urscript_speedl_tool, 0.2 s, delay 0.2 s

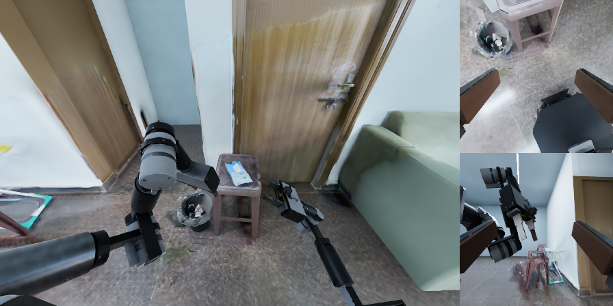R 122 436 391, -84 -54 1, 1 0 100, 74. L -89 422 373, 17 93 33, 91 -2 -41, 74. Base. Camera 1239, 0 58 82, 100 1 0

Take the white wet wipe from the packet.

speedl(in_tool([0.000, 0.000, 0.000, 0.00, 0.00, 0.00]), a=5) # right
rq_move(0) # right
speedl(in_tool([0.000, 0.000, 0.000, 0.00, 0.00, 0.00]), a=5) # left
rq_move(0) # left
set_base([0.044, -0.021, 0.00])
